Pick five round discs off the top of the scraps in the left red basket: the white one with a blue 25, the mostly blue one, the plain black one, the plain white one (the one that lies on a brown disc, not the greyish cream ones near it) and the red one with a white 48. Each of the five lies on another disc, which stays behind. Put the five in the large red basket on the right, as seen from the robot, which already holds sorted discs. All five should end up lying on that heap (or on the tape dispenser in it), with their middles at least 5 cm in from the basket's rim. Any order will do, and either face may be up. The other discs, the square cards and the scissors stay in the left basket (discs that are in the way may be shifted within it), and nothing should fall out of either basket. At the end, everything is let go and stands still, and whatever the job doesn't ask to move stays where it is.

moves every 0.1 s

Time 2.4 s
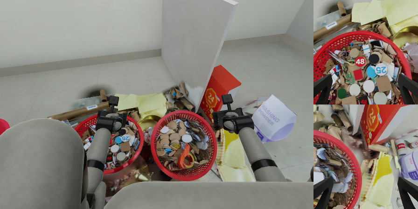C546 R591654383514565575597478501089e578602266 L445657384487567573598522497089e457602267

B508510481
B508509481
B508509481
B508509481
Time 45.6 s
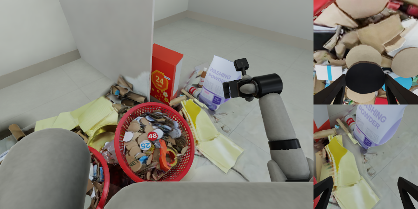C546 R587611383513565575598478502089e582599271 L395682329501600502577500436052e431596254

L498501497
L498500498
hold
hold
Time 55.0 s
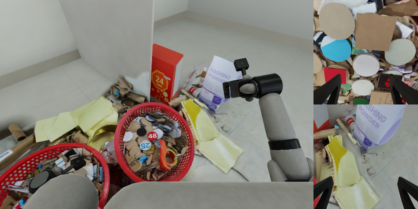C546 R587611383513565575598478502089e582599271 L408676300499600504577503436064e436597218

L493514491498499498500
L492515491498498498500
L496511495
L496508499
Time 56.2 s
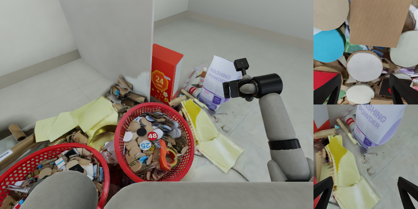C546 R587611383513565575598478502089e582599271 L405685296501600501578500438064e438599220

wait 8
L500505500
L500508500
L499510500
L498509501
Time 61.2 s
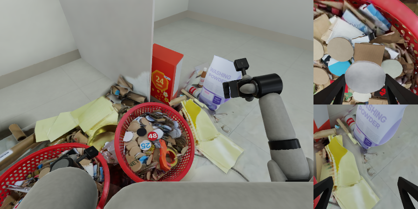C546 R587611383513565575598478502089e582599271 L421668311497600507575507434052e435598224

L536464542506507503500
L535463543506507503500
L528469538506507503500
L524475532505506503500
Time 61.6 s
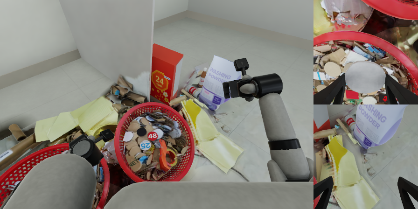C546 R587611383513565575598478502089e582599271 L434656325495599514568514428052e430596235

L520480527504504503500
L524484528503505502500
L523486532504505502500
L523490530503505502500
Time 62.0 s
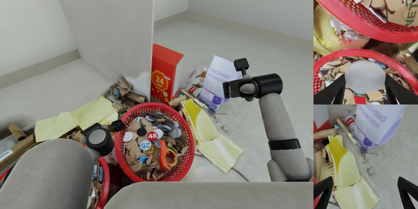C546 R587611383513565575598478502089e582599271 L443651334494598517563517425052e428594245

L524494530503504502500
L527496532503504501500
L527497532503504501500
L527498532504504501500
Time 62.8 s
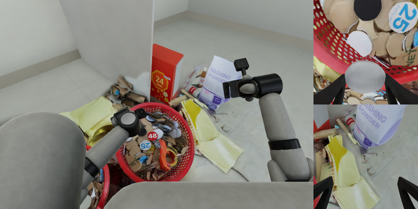C546 R587611383513565575598478502089e582599271 L463653355492598520555521419052e440596267

L529507531502505502500
L530508530502505501500
L530508531503505501500
L530509530502505501500
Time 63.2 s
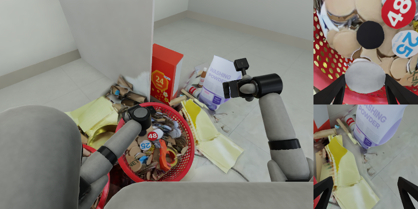C546 R587611383513565575598478502089e582599271 L471658363492598520551522417052e449597275

L531509530501505501500
L531508531502505502500
L530506532502504502500
L526509527502503501500
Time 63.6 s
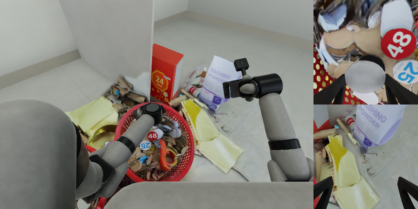C546 R587611383513565575598478502089e582599271 L483665373491598519547521414052e463595284

L520508524502503500500
L517508518501503500500
L514506515
L513503515502502501500
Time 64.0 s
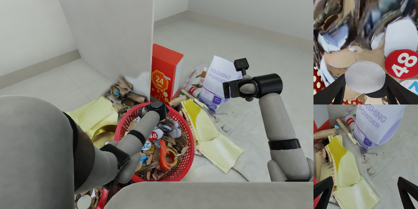C546 R587611383513565575598478502089e582599271 L487670377491598518545520413052e471593289

L511501513502502501500
L509501510502502501500
L505502508503502500500
L504503506503502500500
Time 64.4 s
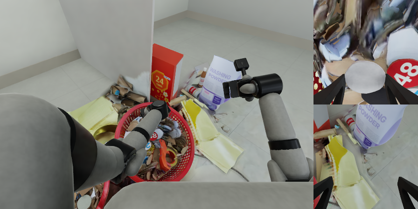C546 R587611383513565575598478502089e582599271 L489671380490598519544521413052e475591292

L503505505
L505506504
L505502504
L505498505
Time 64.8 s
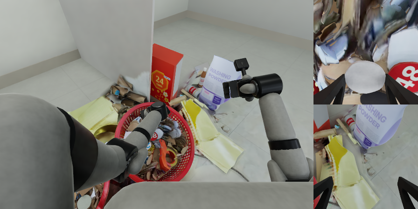C546 R587611383513565575598478502089e582599271 L488674379490598519545521413052e476590292

L504497505
L504497505
L504497505
L504497505
L503498504
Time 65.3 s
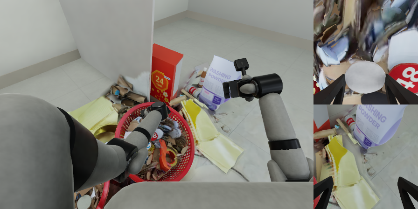C546 R587611383513565575598478502089e582599271 L489674380490598520544522413052e476590292

L503499503
L501499502
hold
hold
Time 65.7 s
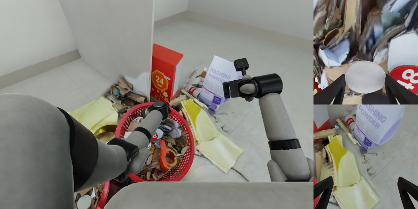C546 R587611383513565575598478502089e582599271 L490673381491597521544522413052e477590292

hold
L499501500500500501518
L499501500500500500518
L500500500500500500513
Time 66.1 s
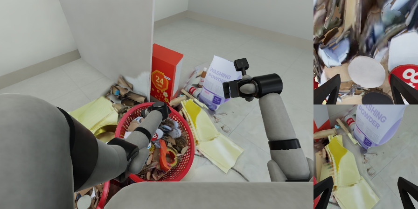C546 R587611383513565575598478502089e582599271 L489674380490597520543523413067e477590292

hold
hold
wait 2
L499491499
L498481498
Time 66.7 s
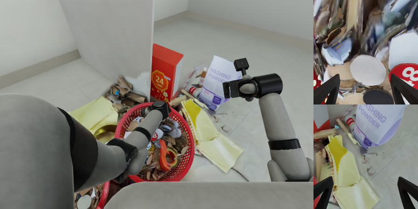C546 R587611383513565575598478502089e582599271 L490670381490597521543523413068e474591291

L482471486501499499500
L465469474
L451473464
L449477460498498501500
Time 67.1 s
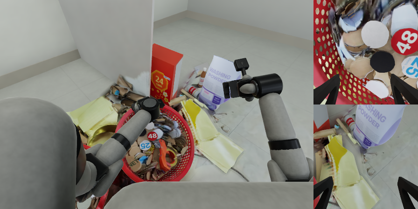C546 R587611383513565575598478502089e582599271 L478655374492597524545525414068e456594282

L453474461
L456471464499499499500
L460486467
L463499470497498500500
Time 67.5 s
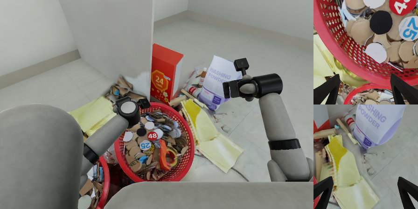C546 R587611383513565575598478502089e582599271 L463644362493597525546525415068e437591271

L471507474496498500500e477494480
L475512475497499499500
L472514478498499500500
L470518476
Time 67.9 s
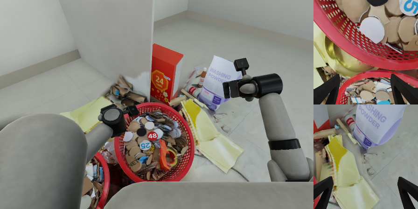C546 R587611383513565575598478502089e582599271 L452648353493598521548522415068e430591263

L474520474497499500500
L473518476497499499500
L473518476
L473518476497500500500
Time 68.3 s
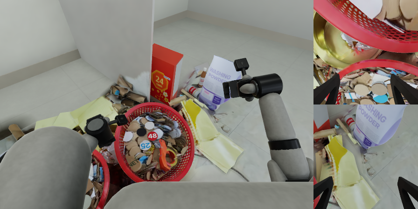C546 R587611383513565575598478502089e582599271 L441654345494598518549518415068e427591253

L474519475496500500500
L474518476497499499500
L473517476497499499500
L475518475496500499500
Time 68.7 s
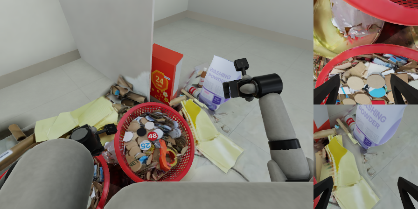C546 R587611383513565575598478502089e582599271 L430660337495599514550514415068e425591245

L475519475496500499500
L473518476496500499500
L472519474496499499500
L472519475496499499500
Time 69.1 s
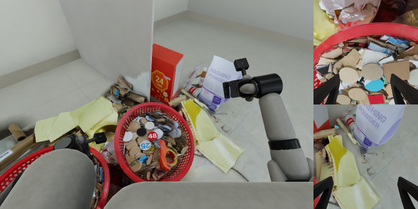C546 R587611383513565575598478502089e582599271 L421665330497599510551510414068e424590239

L473519476496499499500
L473518476496499499500
L473516477497500499500
L473516477497500498500
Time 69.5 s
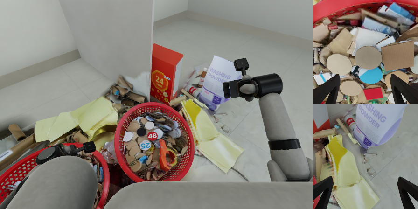C546 R587611383513565575598478502089e582599271 L411671322499600506552506415068e423590234

L475516478497499498500
L483512484
L489512490498500500500
L491514493
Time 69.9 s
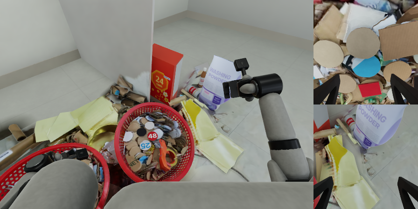C546 R587611383513565575598478502089e582599271 L404676315500600502552502415068e423590232

L490515493499500499500
L495511496
L496508498
L500508499
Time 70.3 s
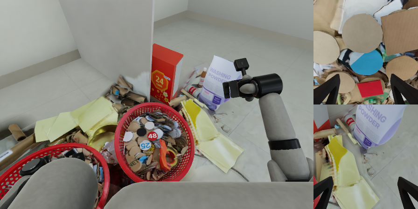C546 R587611383513565575598478502089e582599271 L400680313500600501552501415068e423590233

L502510500
L503510501
L501509501
L501509501
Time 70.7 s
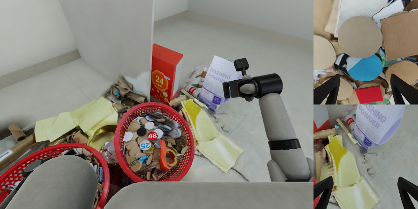C546 R587611383513565575598478502089e582599271 L400684312501600501552500415068e424590234

L500506501
L501503501
L501501501
L501502501
L501502500
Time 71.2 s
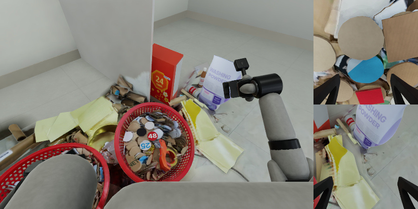C546 R587611383513565575598478502089e582599271 L400685313501600501552500415068e424591235

hold
hold
hold
L499505500
L499508500
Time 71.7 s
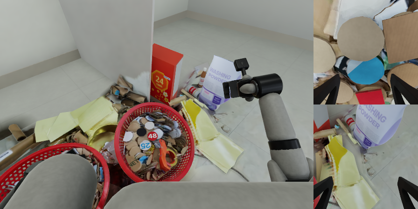C546 R587611383513565575598478502089e582599271 L400686312501600501552501415068e424591235

L500509500
L500507502
L499507502
L499507501
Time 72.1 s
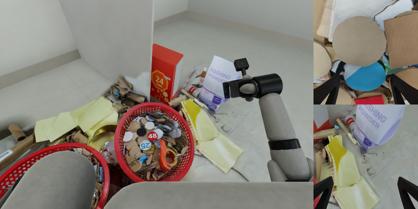C546 R587611383513565575598478502089e582599271 L400689312501600501552500415068e425592237

L500505501
L500502501
hold
hold
hold
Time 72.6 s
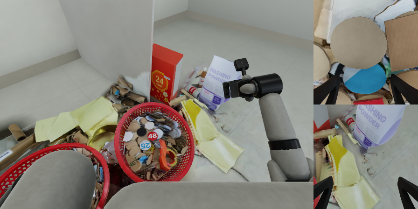C546 R587611383513565575598478502089e582599271 L400690312501600501552500415068e425592238

L499500501499500500482
L499500501499500500482
L500500500500500500489
hold
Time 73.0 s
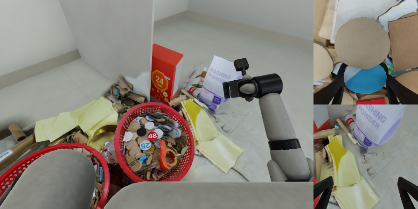C546 R587611383513565575598478502089e582599271 L400689313501600501552501415055e425592238

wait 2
L494499497499499500506
L489498495
L491494496
L492490496
L497484496
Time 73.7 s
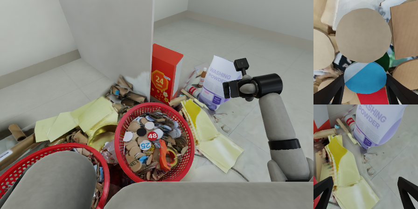C546 R587611383513565575598478502089e582599271 L397688312501600501553500415055e424591237

L499477499
L499485498
L500496497
L501502497
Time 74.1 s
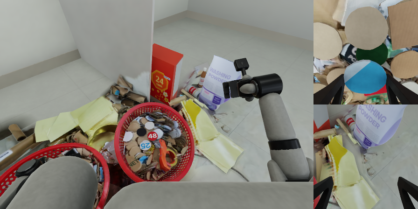C546 R587611383513565575598478502089e582599271 L396681312500600502552501415055e423589234

L501501498
hold
hold
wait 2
L513491508501501500500
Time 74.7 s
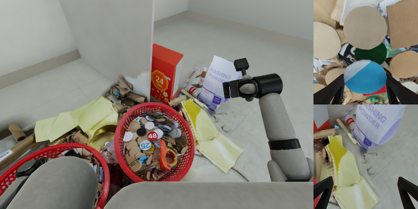C546 R587611383513565575598478502089e582599271 L397681312501600501553500415055e423589234

L525481516502501501500
L538472525504502502500
L539469526504501503500
L543468527505502503500
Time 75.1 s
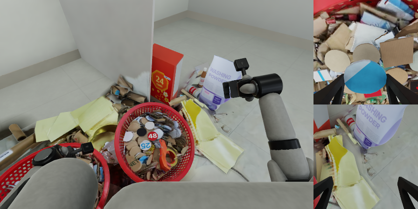C546 R587611383513565575598478502089e582599271 L412670321499600506552505415055e423589234

L543469527505502502500
L542466531506502503500
L541464533506501503500
L537473529505502502500
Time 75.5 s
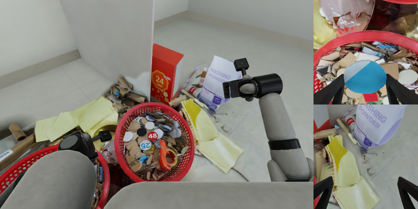C546 R587611383513565575598478502089e582599271 L430658330497599511550511414055e423589239

L530481527505502502500
L526486524505501502500
L528491523505500501500
L529494525504500501500
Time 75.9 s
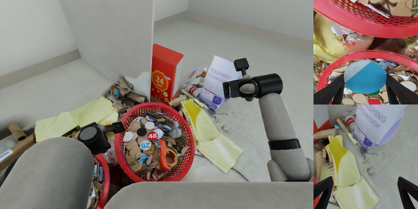C546 R587611383513565575598478502089e582599271 L442654338495599516548516414055e424590248

L529496525504501501500
L528496525504500501500
L529496526505500501500
L531497525504501500500
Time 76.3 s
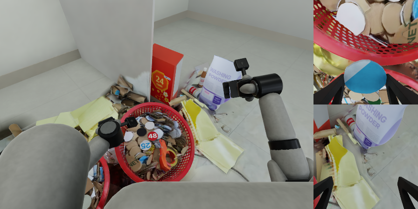C546 R587611383513565575598478502089e582599271 L453654344495598519548519414055e429592256

L530497526504501501500
L531497526504500501500
L531497525504500501500
L531498526504501501500
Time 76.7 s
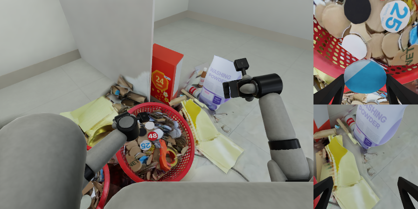C546 R587611383513565575598478502089e582599271 L466655353494597521547522414055e437595265

L532501526504501501500
L532502525504501501500
L532504524504501501500
L531506525504501501500
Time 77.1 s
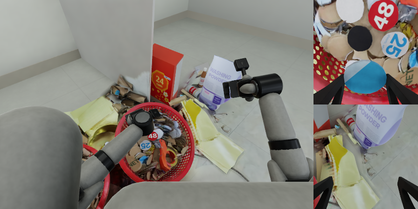C546 R587611383513565575598478502089e582599271 L477657360493597524546524415055e448597273

L532508524503501501500
L534508523503502501500
L535508524503502501500
L534509523503502501500
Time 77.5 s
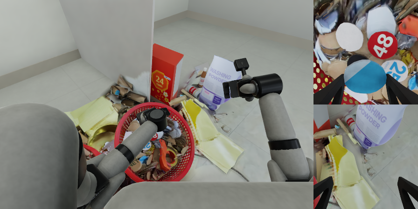C546 R587611383513565575598478502089e582599271 L489663367492597525545526415055e460598279

L534509524503501501500
L532508524
L529506524
L522501518
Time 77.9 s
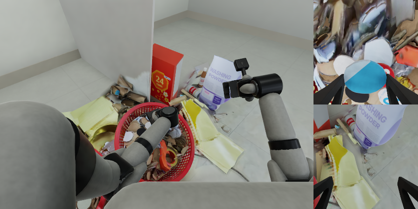C546 R587611383513565575598478502089e582599271 L500668373491596525545526415055e474596285

L516504513502502501500
L510508512
L509510510
L510506510
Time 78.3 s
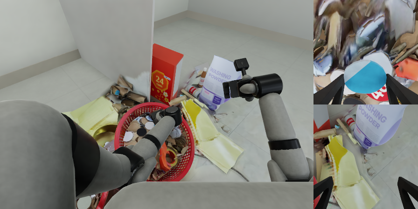C546 R587611383513565575598478502089e582599271 L502672375491596525544527414055e480594288

L509502509
L506501507
L502503506
L501505505
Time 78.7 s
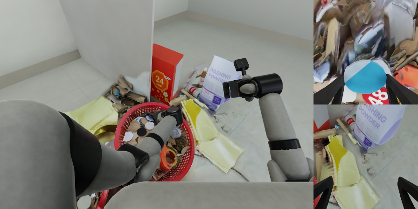C546 R587611383513565575598478502089e582599271 L504674376491596526544527414055e483593289

L501505505
L503503506
L503500506
L502498506
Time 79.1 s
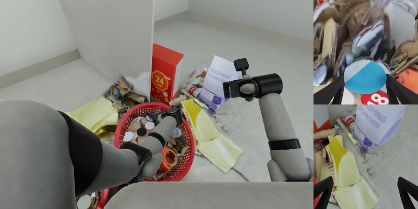C546 R587611383513565575598478502089e582599271 L504676376491596526544527414055e485592290

L501498505
L501498504
L501498504
L501498504
L501498503
L501499502
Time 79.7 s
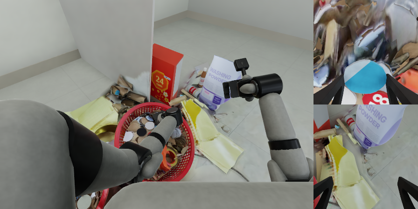C546 R587611383513565575598478502089e582599271 L504676377491596527543528414055e485592290

L501499502
L501499502
hold
hold
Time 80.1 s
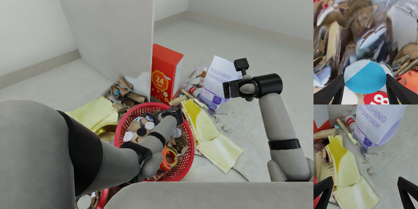C546 R587611383513565575598478502089e582599271 L505675378491596527543529414055e485591291

hold
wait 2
L500501500500500500514
L500501500500500500513
L500501500500500500510
